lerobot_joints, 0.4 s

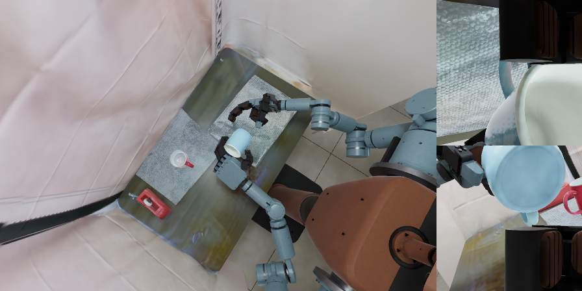R joints 109 -101 64 97 -5 -59 -89, 446 -145 206, -29 96 5, -55 -20 81, 128, tips -78 -48 122, -117 -192 103, -93 -205 98, -14 -82 62, 5 -92 52. L joints -90 -111 -48 77 -80 36 -128, 436 -34 212, -6 -76 -64, 95 16 -28, 75, tips -68 66 111, -91 158 115, -65 164 113, -12 82 61, 8 91 52. Camera 439 97 1059, 8 -11 -99, -84 -55 0
{"right_j1.pos": 109.0, "right_j2.pos": -101.3, "right_j3.pos": 64.3, "right_j4.pos": 97.5, "right_j5.pos": -4.8, "right_j6.pos": -59.4, "right_j7.pos": -89.3, "right_grip.pos": 88, "right_thumb_x.pos": -77.7, "right_thumb_y.pos": -48.3, "right_thumb_z.pos": 122.1, "right_index_x.pos": -117.4, "right_index_y.pos": -191.8, "right_index_z.pos": 102.7, "right_middle_x.pos": -93.0, "right_middle_y.pos": -205.3, "right_middle_z.pos": 97.8, "right_ring_x.pos": -14.2, "right_ring_y.pos": -81.7, "right_ring_z.pos": 61.9, "right_little_x.pos": 5.4, "right_little_y.pos": -91.9, "right_little_z.pos": 52.2, "left_j1.pos": -89.6, "left_j2.pos": -110.6, "left_j3.pos": -48.4, "left_j4.pos": 77.1, "left_j5.pos": -80.3, "left_j6.pos": 35.9, "left_j7.pos": -128.2, "left_grip.pos": 51, "left_thumb_x.pos": -68.4, "left_thumb_y.pos": 66.1, "left_thumb_z.pos": 111.4, "left_index_x.pos": -90.8, "left_index_y.pos": 157.9, "left_index_z.pos": 114.9, "left_middle_x.pos": -64.6, "left_middle_y.pos": 164.5, "left_middle_z.pos": 113.2, "left_ring_x.pos": -12.1, "left_ring_y.pos": 82.2, "left_ring_z.pos": 60.6, "left_little_x.pos": 8.4, "left_little_y.pos": 91.4, "left_little_z.pos": 52.4}

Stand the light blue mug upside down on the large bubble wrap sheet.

{"right_j1.pos": 109.7, "right_j2.pos": -108.1, "right_j3.pos": 59.0, "right_j4.pos": 93.0, "right_j5.pos": -11.1, "right_j6.pos": -60.5, "right_j7.pos": -86.7, "right_grip.pos": 90, "right_thumb_x.pos": -77.2, "right_thumb_y.pos": -49.1, "right_thumb_z.pos": 121.8, "right_index_x.pos": -117.4, "right_index_y.pos": -191.8, "right_index_z.pos": 102.7, "right_middle_x.pos": -92.7, "right_middle_y.pos": -204.7, "right_middle_z.pos": 98.3, "right_ring_x.pos": -14.2, "right_ring_y.pos": -81.6, "right_ring_z.pos": 61.7, "right_little_x.pos": 5.4, "right_little_y.pos": -92.0, "right_little_z.pos": 52.7, "left_j1.pos": -89.6, "left_j2.pos": -110.6, "left_j3.pos": -48.4, "left_j4.pos": 77.1, "left_j5.pos": -80.3, "left_j6.pos": 35.9, "left_j7.pos": -128.2, "left_grip.pos": 17, "left_thumb_x.pos": -68.8, "left_thumb_y.pos": 66.1, "left_thumb_z.pos": 111.5, "left_index_x.pos": -91.1, "left_index_y.pos": 158.6, "left_index_z.pos": 114.8, "left_middle_x.pos": -64.7, "left_middle_y.pos": 164.7, "left_middle_z.pos": 113.2, "left_ring_x.pos": -12.1, "left_ring_y.pos": 82.4, "left_ring_z.pos": 61.0, "left_little_x.pos": 8.4, "left_little_y.pos": 91.5, "left_little_z.pos": 52.8}
